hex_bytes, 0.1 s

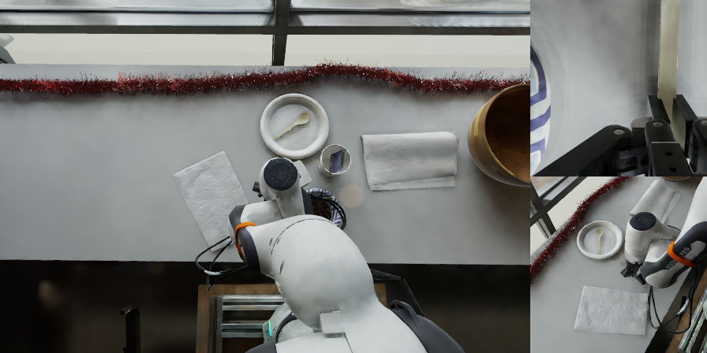R 28 922 119, 0 100 0, -96 0 28, 10. Camera 940, 0 98 19, 100 0 0

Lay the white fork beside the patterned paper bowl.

805802801800800800FFF
